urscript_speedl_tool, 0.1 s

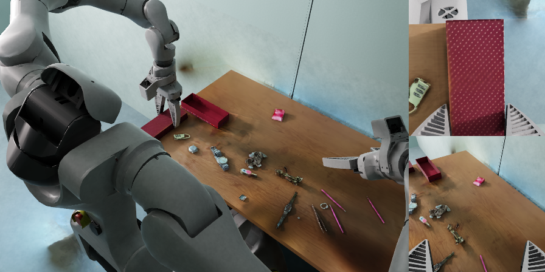R 366 740 648, -15 70 69, 97 -3 24, 119. L -124 957 1017, 0 100 0, -73 -1 68, 73. Camera 983, 0 72 70, 100 0 0

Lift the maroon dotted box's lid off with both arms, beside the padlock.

speedl(in_tool([0.015, -0.003, 0.006, 0.01, 0.06, 0.00]), a=5) # right
rq_move(0) # right
speedl(in_tool([-0.003, -0.006, -0.002, 0.00, 0.00, 0.00]), a=5) # left
rq_move(70) # left
